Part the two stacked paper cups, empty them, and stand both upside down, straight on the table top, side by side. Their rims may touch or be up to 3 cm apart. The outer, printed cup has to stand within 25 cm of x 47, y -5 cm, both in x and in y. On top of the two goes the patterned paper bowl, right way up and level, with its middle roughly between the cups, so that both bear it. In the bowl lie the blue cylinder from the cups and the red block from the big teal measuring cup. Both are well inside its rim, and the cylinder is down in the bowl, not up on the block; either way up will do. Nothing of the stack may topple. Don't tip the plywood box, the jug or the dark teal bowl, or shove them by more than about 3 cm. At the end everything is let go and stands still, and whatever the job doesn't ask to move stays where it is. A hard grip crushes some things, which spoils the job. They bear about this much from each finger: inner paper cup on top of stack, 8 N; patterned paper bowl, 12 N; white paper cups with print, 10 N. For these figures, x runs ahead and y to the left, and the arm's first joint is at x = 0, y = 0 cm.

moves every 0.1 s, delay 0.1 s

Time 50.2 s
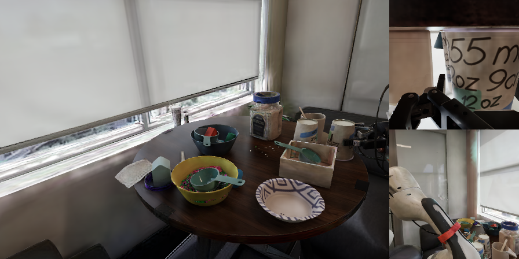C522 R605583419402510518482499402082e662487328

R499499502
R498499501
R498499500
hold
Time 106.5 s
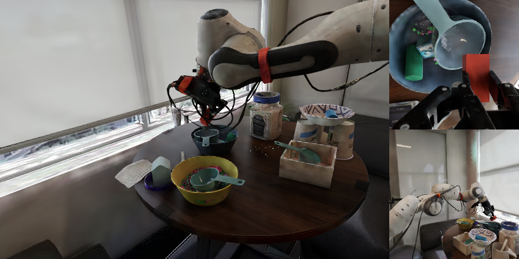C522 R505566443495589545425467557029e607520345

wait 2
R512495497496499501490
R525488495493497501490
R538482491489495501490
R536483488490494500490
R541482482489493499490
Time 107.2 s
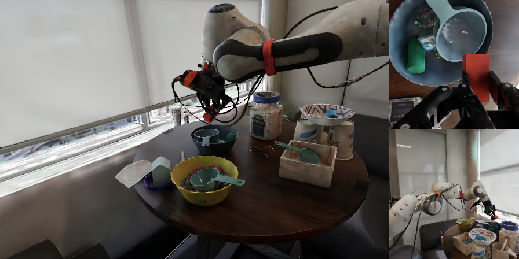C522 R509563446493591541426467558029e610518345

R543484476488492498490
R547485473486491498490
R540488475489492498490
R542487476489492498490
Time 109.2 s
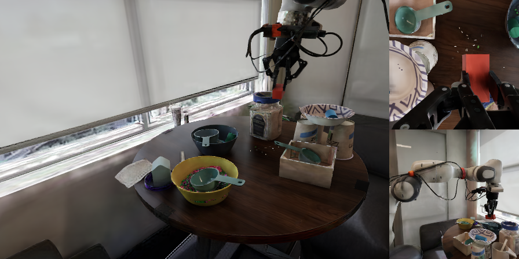C522 R565545435486599493414492550029e641495341

R542502478489492501490
R546503477488492501490
R538502480491493501490
R540501481491493502490
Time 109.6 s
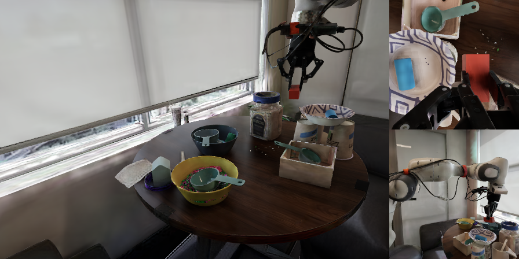C522 R577546432487598483412496547029e645494340

R541501479490492502490
R546501477488492502490
R537501480490493502490
R523510484494495502490
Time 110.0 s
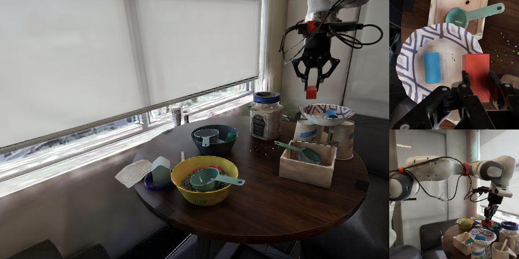C522 R591547429488595473410501543029e648494340

R509519485497496502490
R502527484498496502490
R499530486499496502490
R499524488500497502490
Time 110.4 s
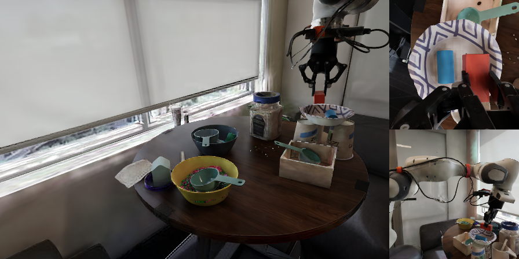C522 R593552428488595470409502542029e649493340

R500514489500497502490
R500505490501498502490
R500499491501498502490
R499498491501498502490
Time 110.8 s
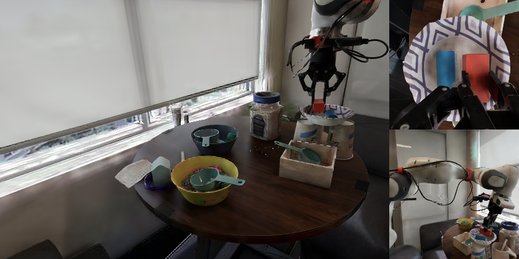C522 R594557428488594469409503541029e649493340

R499503492501498502490
R499509492501498502490
R499509493501498502490
R499511494
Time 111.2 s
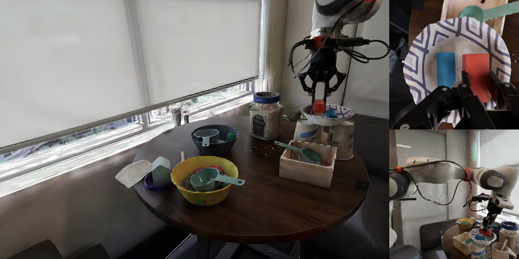C522 R593558427488594469409502541029e649492339

R499510495
R500510495
R500510495
R500509495
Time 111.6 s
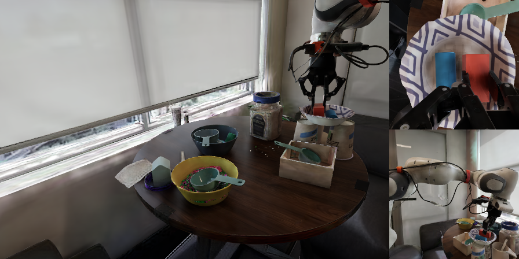C522 R593561427488594469409502541029e649492338

R500509495
R500507495
R500504495
R500501496
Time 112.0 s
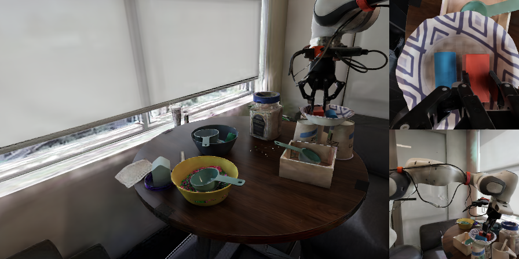C522 R593564427488594469409502541029e650492338

R500499496501498502514
R500499496501498502507
R500499496500499501507
R500500497
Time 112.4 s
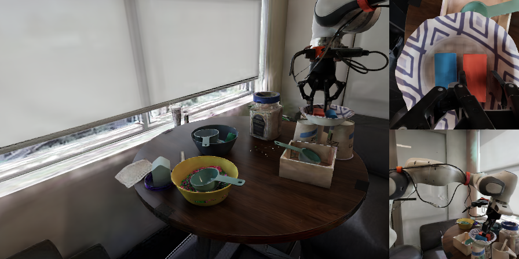C522 R593564426487594469408501540036e650492338

hold
hold
hold
hold
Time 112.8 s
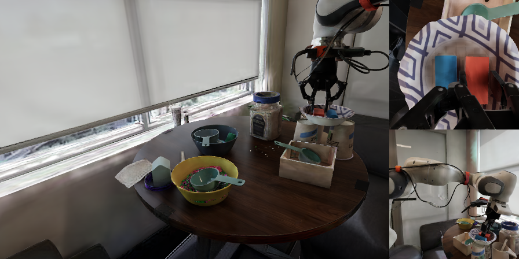C522 R594564425487594469408500539035e650491337

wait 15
R500489503
R501477505
R503461506
R505449504
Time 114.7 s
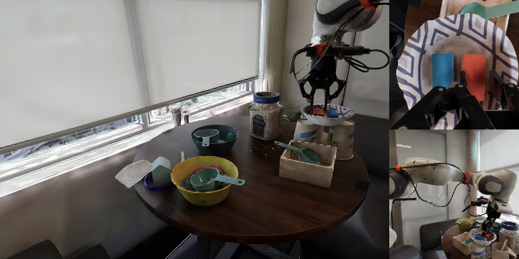C522 R593560427487595471408499539035e650492337

R507441493499500499540
R509438483498501499540
R510438472498501499540
R512437463498501499540
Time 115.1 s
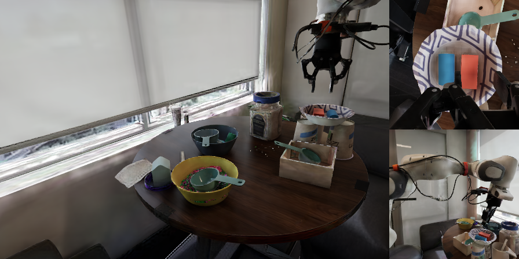C522 R594546426487595471408499538051e650491337

R510454469498502499533
R508471477498502499525
R506488486498502499516
R505498491497502499507
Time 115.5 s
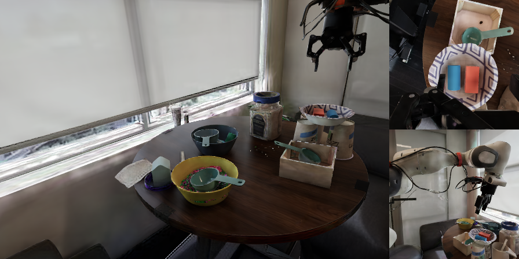C522 R596532419486595471407498538085e651489333

R504500492497502499500
R504500492497502499500
R503500493
R503500495
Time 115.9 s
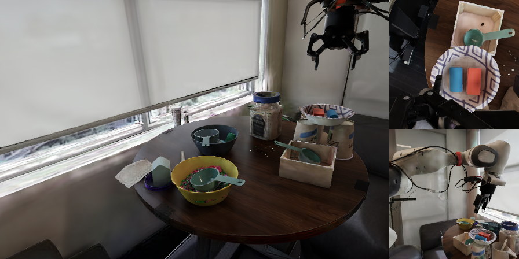C522 R597532418487594470408499539089e651489333

R502500497
R502500498
R501500498
R500500498
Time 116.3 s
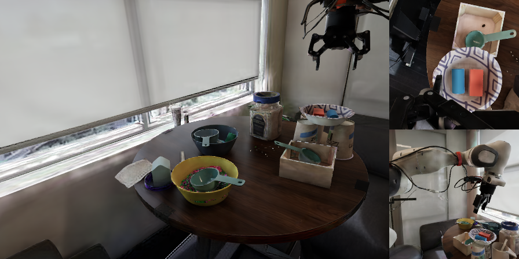C522 R597532418487594469408500539089e651489333

R500500498
R500499498
R500499498
hold
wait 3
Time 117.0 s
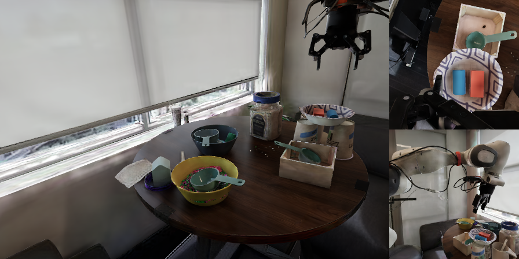C522 R597532417487594469408500539089e652489332

R500501502
R500501502
R499501502
R499500502
R499500502
R499500502
R499500502
R499500502
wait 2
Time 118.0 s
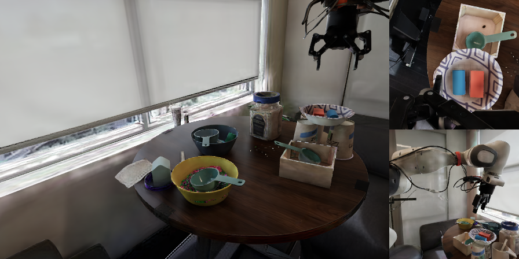C522 R597532417487594469408500539089e652489332

hold
hold
hold
hold
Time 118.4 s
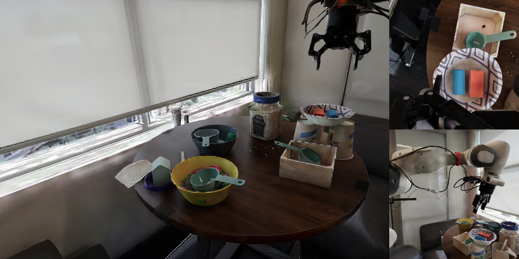C522 R597532417486594469408500539089e652489332

hold
hold
hold
hold
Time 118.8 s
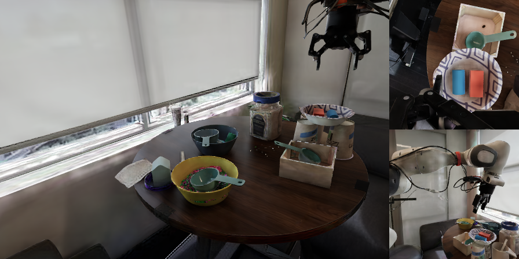C522 R597532417486594469408500539089e652489332

done
